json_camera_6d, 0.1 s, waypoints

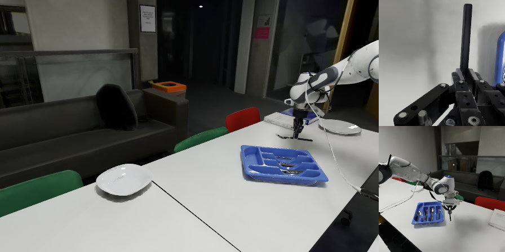R 579 57 1327, -4 93 37, -18 36 -91, 11. Camera 615, 3 -93 -37
{"arm": {"position": [0.579, 0.057, 1.327], "rotation": [0.983, 0.100, -0.154, -0.180, 0.361, -0.915], "gripper": 0.011}}

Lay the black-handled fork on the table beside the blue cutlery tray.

{"arm": {"position": [0.601, 0.056, 1.367], "rotation": [0.988, 0.080, -0.131, -0.151, 0.355, -0.923], "gripper": 0.000}}
